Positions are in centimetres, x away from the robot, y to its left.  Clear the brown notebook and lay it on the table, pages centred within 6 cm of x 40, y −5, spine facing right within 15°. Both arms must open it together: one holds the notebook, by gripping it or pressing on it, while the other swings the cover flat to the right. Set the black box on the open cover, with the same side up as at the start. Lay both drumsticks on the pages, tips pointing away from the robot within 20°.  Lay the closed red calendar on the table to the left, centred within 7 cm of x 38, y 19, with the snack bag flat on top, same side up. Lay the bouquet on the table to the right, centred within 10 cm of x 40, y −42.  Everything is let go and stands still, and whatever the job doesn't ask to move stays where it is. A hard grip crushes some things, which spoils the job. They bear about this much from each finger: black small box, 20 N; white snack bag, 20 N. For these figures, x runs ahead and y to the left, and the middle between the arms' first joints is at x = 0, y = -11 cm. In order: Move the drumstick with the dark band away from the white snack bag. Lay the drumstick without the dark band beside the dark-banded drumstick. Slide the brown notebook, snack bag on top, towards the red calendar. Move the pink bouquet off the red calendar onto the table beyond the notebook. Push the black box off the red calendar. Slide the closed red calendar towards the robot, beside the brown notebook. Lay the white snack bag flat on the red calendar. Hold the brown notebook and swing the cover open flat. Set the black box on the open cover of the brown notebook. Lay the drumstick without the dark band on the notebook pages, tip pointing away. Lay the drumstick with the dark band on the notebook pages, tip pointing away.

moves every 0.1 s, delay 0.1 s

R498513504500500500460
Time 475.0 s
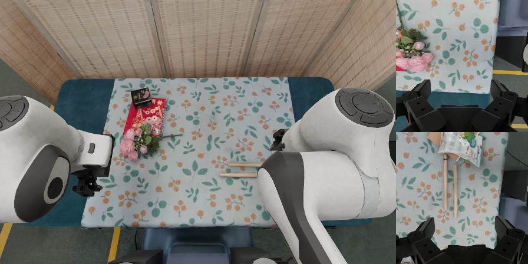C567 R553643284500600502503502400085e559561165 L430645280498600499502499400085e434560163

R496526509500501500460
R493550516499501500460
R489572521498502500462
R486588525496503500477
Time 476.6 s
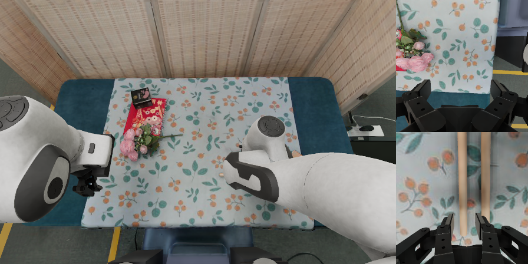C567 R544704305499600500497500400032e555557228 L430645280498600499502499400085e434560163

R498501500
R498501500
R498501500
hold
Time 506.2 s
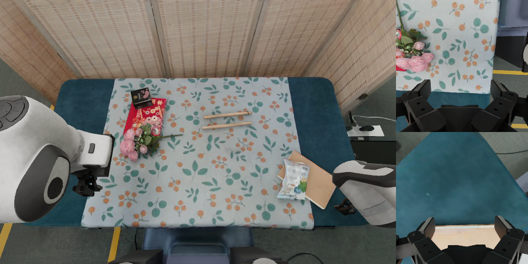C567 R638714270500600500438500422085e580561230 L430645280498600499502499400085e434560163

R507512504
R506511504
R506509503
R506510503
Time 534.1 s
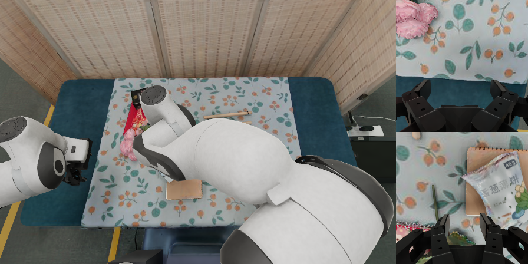C567 R470697323501600500510500400044e531570245 L396685294500600500504500400085e429553205

R494501504
R494501503
R494502503
R494502503
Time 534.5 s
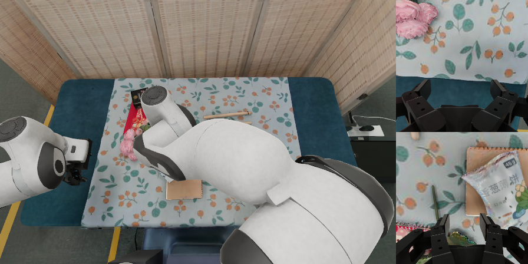C567 R470697323500600500508500400044e531570245 L396685294500600500504500400085e429553205

R495502502
R496502502
R497503502
R498503501
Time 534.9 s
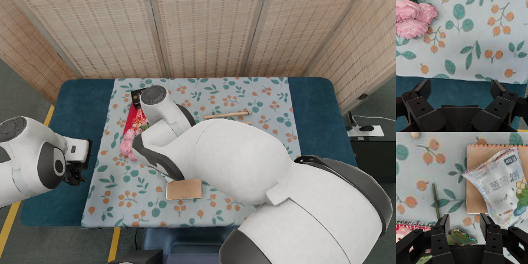C567 R469697323500600500507500400044e531570245 L396685294500600500504500400085e429553205

R500502501
hold
hold
hold
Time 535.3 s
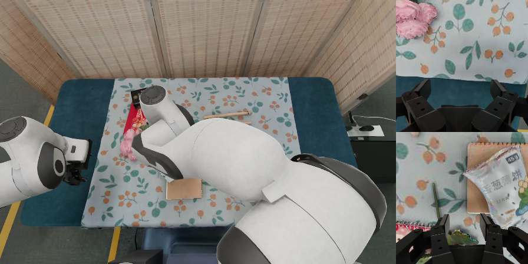C567 R469698324500600500507500400044e530571245 L396685294500600500504500400085e429553205

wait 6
R499485502500499500500
R496471506500498500500
R483474527500492500500
R471481546500487500500
R473504542500488500500
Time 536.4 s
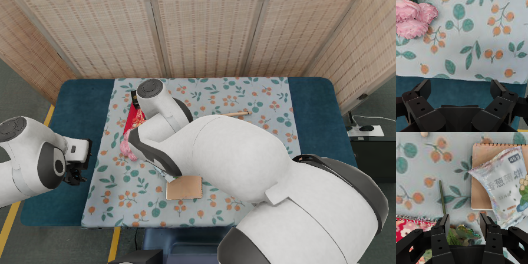C567 R467692327500600500510500401044e530572246 L396685294500600500504500400085e429553205

R478528533499491500500
R487536519499495499500
R494530510499496499500
R496516507500497499500
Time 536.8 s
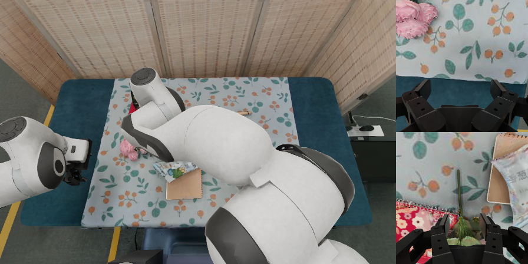C567 R461695335499600499516499401044e527578251 L396685294500600500504500400085e429553205

R497503507502497500500
R498497507502497500500
R499497506502497500500
R500499504502498499500
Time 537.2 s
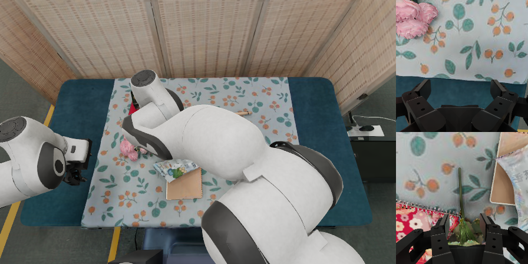C567 R460697337499600499518499402044e526580253 L396685294500600500504500400085e429553205

R501501502
R501502500
R501502500
R501502500
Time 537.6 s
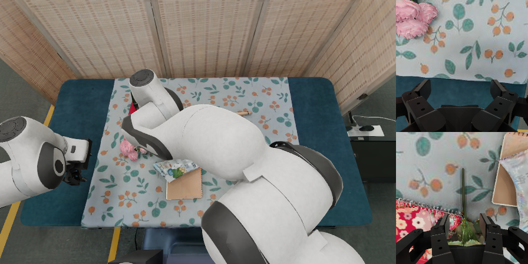C567 R460697337500600500519500402044e526580253 L396685294500600500504500400085e429553205

R501502500
R500502500
R500502500
hold
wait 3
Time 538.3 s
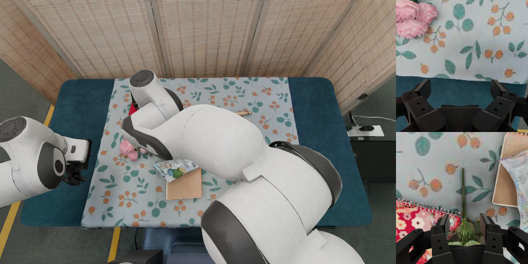C567 R460697337500600500519500402044e526580254 L396685294500600500504500400085e429553205

hold
R501510500500499500500
R502521500
R503534499500498500500
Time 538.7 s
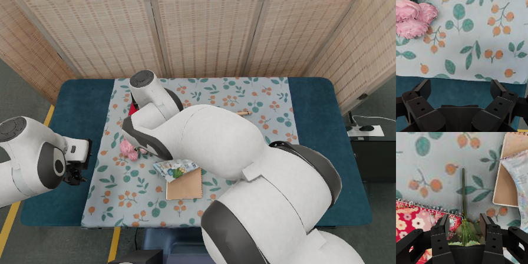C567 R460698337500600500519500402044e525581254 L396685294500600500504500400085e429553205

R504543499
R504543499499498500500
R503538500
R502527502
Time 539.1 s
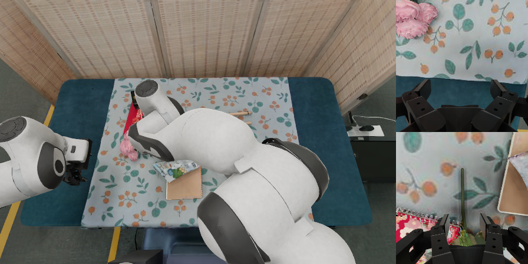C567 R461710336500600500520500402044e524585257 L396685294500600500504500400085e429553205

R501517503
R500510504
R500507505
R500504505
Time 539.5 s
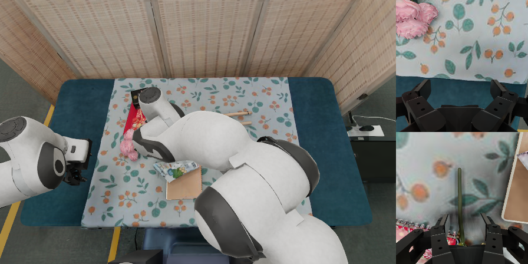C567 R461716336500600499520499402044e523588259 L396685294500600500504500400085e429553205

R500502506
R500501506
R500500506
R500500506501498500460
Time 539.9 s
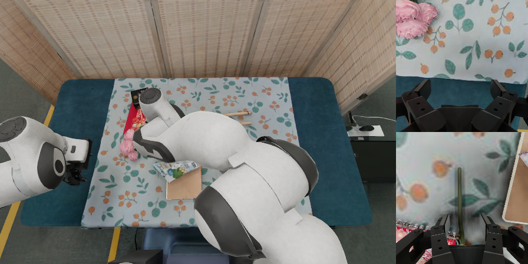C567 R461717336500600499520499402044e523589260 L396685294500600500504500400085e429553205

R501501505501498500460
R501501505501498500460
R501501503500499500472
R500501502500499500486
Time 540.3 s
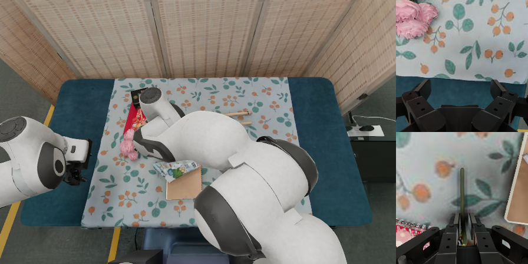C567 R461717337500600500521500402010e523589260 L396685294500600500504500400085e429553205

R500500501500499500494
R500500500500500500495
hold
hold
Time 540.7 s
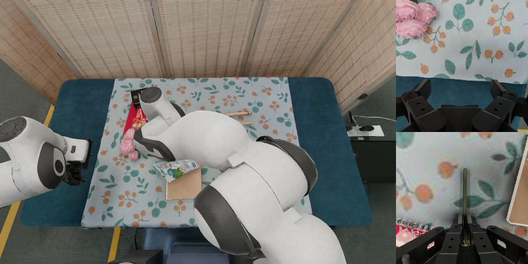C567 R462717337500600500522500402004e523589260 L396685294500600500504500400085e429553205

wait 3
R499488498
R499475498
R500465498
R501458497
R502464494
R502473492
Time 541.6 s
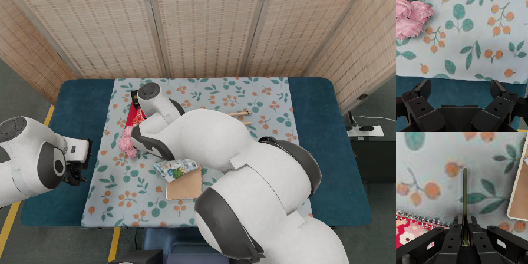C567 R461711339500600502522502402004e523587259 L396685294500600500504500400085e429553205

R502484491
R502492489
R502494489
R502494489
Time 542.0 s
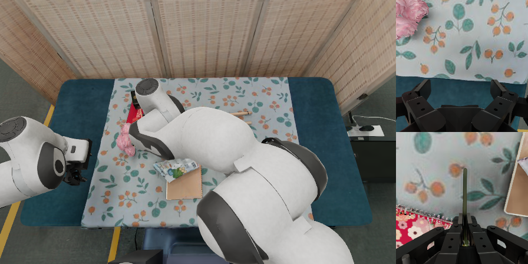C567 R461707339500600502521502402004e524585257 L396685294500600500504500400085e429553205

R502494491
R502494493
R502494495
R502496497
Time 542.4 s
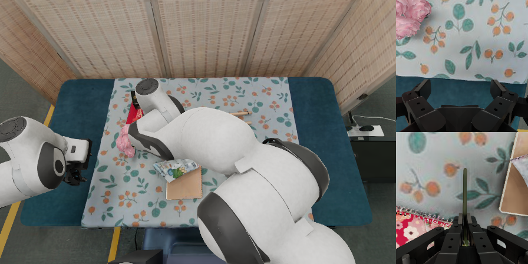C567 R461707338500600500521500402004e524584257 L396685294500600500504500400085e429553205

R501498499
hold
R500502501
R500502501
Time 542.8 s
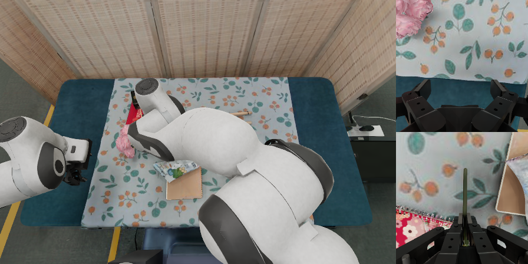C567 R462706336500600500521500402004e525583256 L396685294500600500504500400085e429553205

R500502502
R499502502
R499502502
R499502502
R499502502
R499502502
R499502502
R498490501500503500496
R498478501500506500496
R513466496500514500496
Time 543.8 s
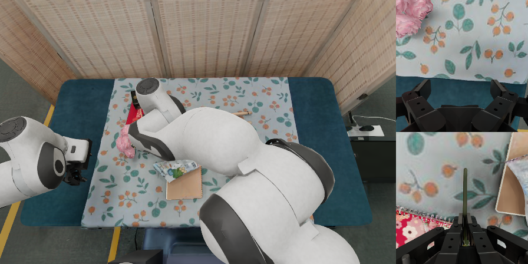C567 R462705337499600500521500402004e525582255 L396685294500600500504500400085e429553205

R528455489500522499496
R554462478500529499496
R575472467500533498496
R590484458500535498496
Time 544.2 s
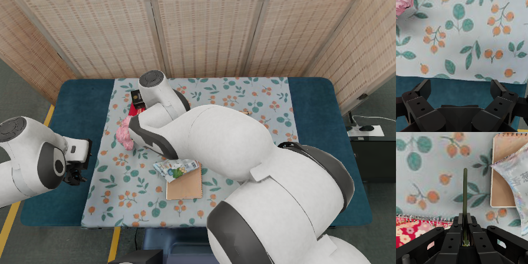C567 R468697336499600499501499400004e529577251 L396685294500600500504500400085e429553205

R594491455501536499496
R593494454502537499496
R590494454502537499496
R587493455502537500496
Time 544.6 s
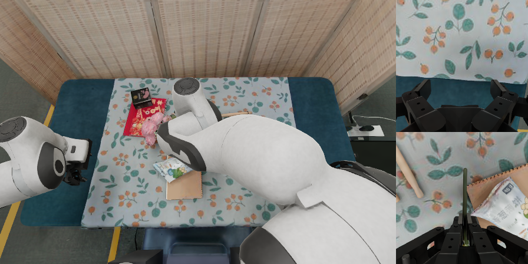C567 R494696326500600498467498406004e538566241 L396685294500600500504500400085e429553205

R585492456502537500496
R584491457503536501496
R584491457503535501496
R583491457503535501496
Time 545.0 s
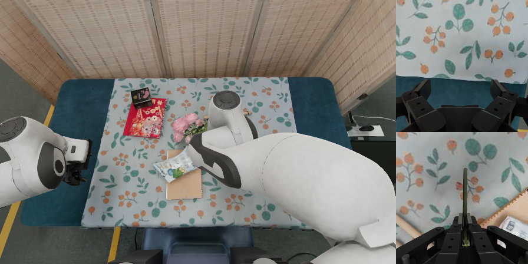C567 R524696314501600498433499426004e548558229 L396685294500600500504500400085e429553205

R583491457503535501496
R582491458503534500496
R581492459503534500496
R581494460503534499496
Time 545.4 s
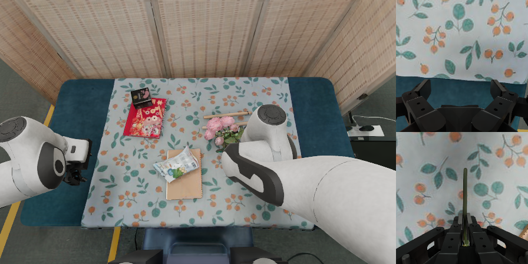C567 R546695304500600497414498449004e555555220 L396685294500600500504500400085e429553205

R581496461503535499496
R569513466503532499496
R557529472503528499496
R533542482502521498496
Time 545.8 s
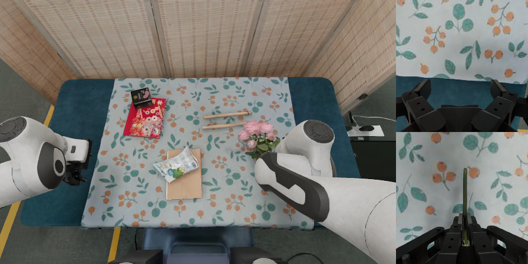C567 R573697293499600499401498484004e561554214 L396685294500600500504500400085e429553205

R515550490501515498496
R503547498500510498496
R500541502500506498496
R498531504500503499496
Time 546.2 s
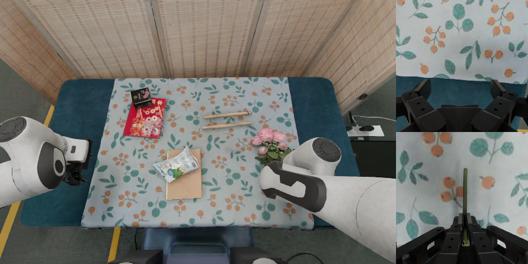C567 R577710289499600500400499497004e562556223 L396685294500600500504500400085e429553205

R499522506
R500514508
R502511508
R503507507
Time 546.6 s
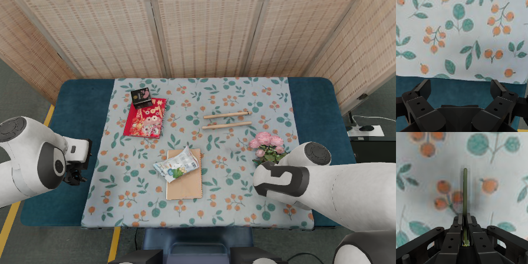C567 R576715289499600499400499497004e560558231 L396685294500600500504500400085e429553205

R503505506
R503503505501500499530
R503503505500500499530
R503503505500500499530
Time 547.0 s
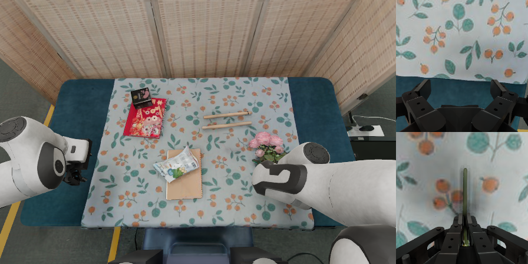C567 R576716289499600499400499497010e560559232 L396685294500600500504500400085e429553205

R503503505500500499518
R503503504500500499507
R503503502
R502502501
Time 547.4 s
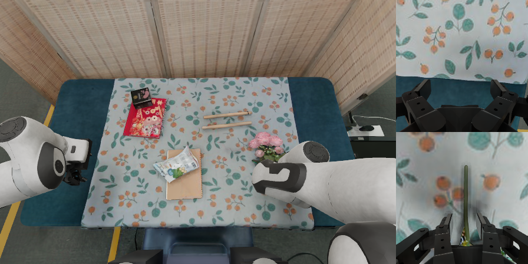C567 R576716291499600500400499497034e560559233 L396685294500600500504500400085e429553205

hold
hold
hold
hold
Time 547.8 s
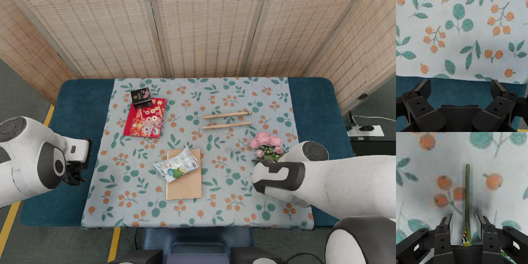C567 R576717291500600499400500497034e560559234 L396685294500600500504500400085e429553205

hold
R499498500
R499498500
R498498500
R498498500
R498498500
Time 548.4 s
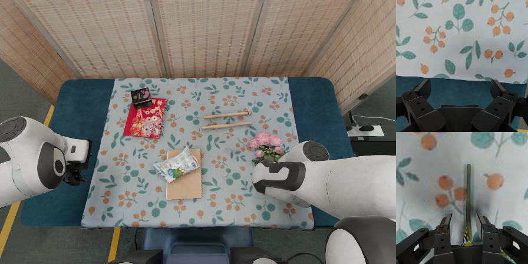C567 R577717291500600499400500497034e560559234 L396685294500600500504500400085e429553205

hold
hold
hold
hold
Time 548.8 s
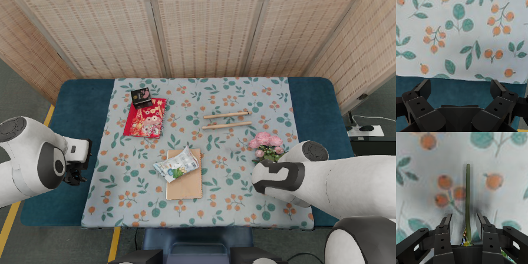C567 R576717291500600499400500497034e560559234 L396685294500600500504500400085e429553205

hold
hold
hold
hold
hold
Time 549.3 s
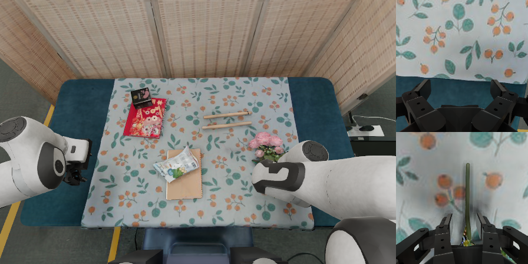C567 R576716291500600500400500497034e560559234 L396685294500600500504500400085e429553205

R500500498
R500500498
R500501497
R500487497 L503502512500502500475
R500473497 L506503525500504500475
R499455498 L511505548500507500475
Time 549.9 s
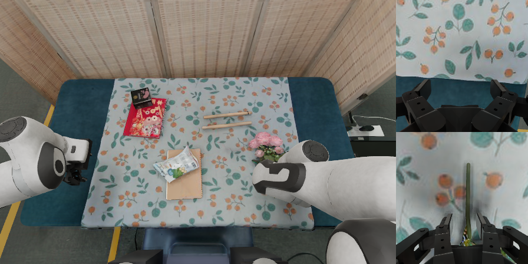C567 R577715291501600499400501497034e560558232 L396684294500600500503500400077e429553205

R497440499 L515509570500510500490
R496431499502496501500 L519515587499512499500
R495426499502492502500 L521521596498513499500
R496440503502477502500 L520526598496513498500
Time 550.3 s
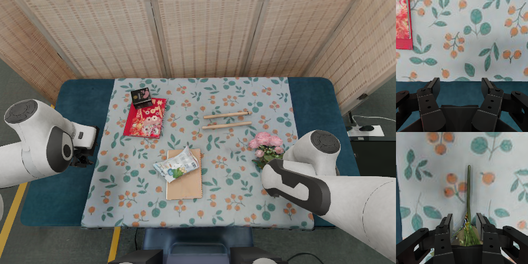C567 R577700292501600498400501495034e563554216 L400682309498600503494503400060e428554214

R498455507502463501500 L519527598496513498500
R500472510501458501500 L517526598496512499500
R501484512500459500500 L517524597497512500500
R501494511499472500500 L517523596497511500500
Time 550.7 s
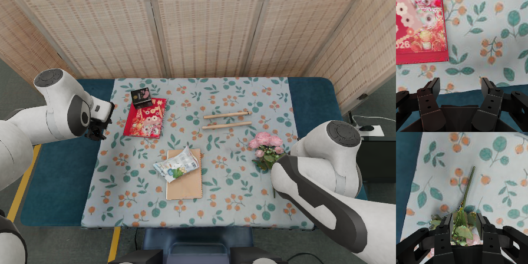C567 R576686293500600501407500464034e565553199 L406686335501600503481503402060e424562234

R501498509498483499500 L517522596497511501500
R502500507498491499500 L515522596497512502500
R502501506498495499500 L515523597497512503500
R503501506499496500500 L514524594497511503500
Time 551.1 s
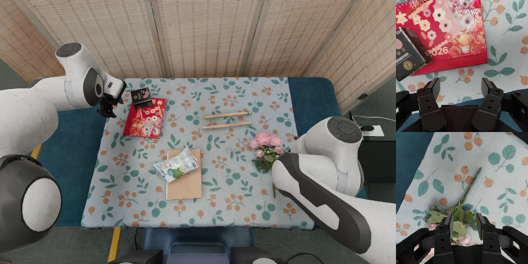C567 R575684294500600501414500449034e565553199 L413688360502600502471503404060e423575252

R503502506499497500500 L514526592498511503500
R503502506 L509531574498510503500
R502503504 L505535556498509503500
R501503503 L500531535498506504500
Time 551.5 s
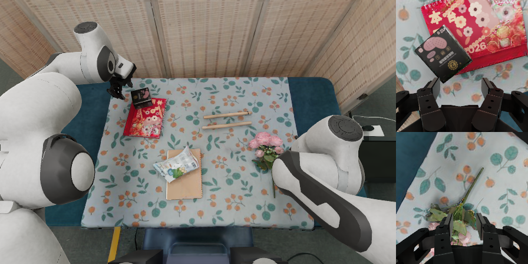C567 R576684295500600501416500446034e565553199 L417692382503600501461502408060e423592267

R500503502 L497524520499503504500
R499502501 L497515511499502504500
L498509506499501504500
R498499500 L498506504498501504500
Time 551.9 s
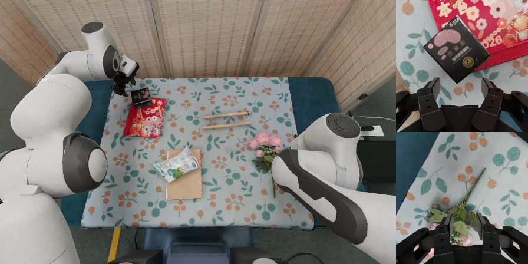C567 R577685295501600499416500446034e565553202 L417697389503600501458503409060e423603272

R498499500 L499507502498501504500
R498498500 L500509503499501503500
R499499500 L501510503
L501508502
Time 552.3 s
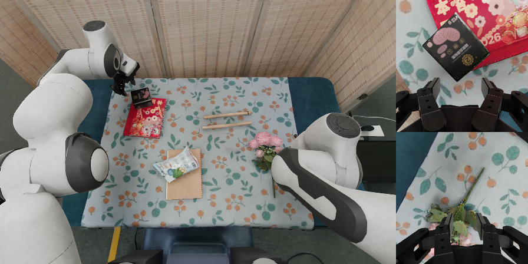C567 R576685296500600499416500446034e565553202 L417697389501600500457500410060e423604272

L500504501
hold
L498496500
L498496500
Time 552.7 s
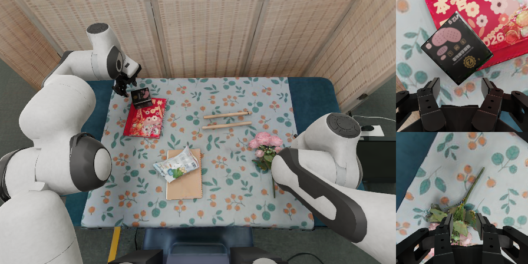C567 R576685296500600499416500446034e565553202 L417699389500600500456500410060e424606273

L499497499
L499498498
L499499498
L499499498
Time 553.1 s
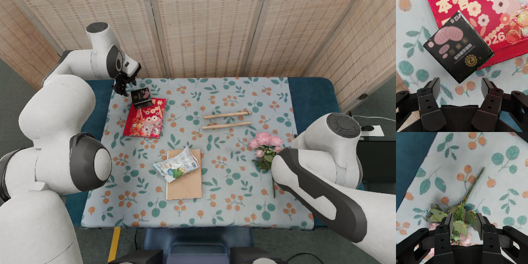C567 R576685296500600499416500446034e565553202 L417699390500600500457500410060e424606273

L499499498
L500499498
L500499498
L500499498
L501508498
L501517498
R499500498 L501526498
R499500498 L501533500
R499500498 L501535502
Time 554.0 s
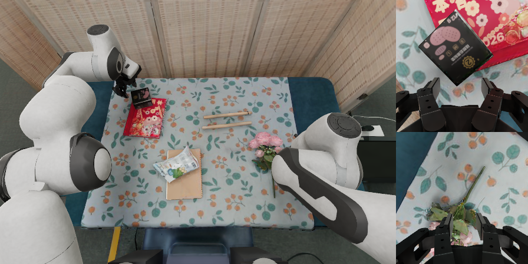C567 R576685296500600500416500446034e565553201 L417702389500600499457500410060e424607273

L501535504
L503529504
L506522503
L509514502
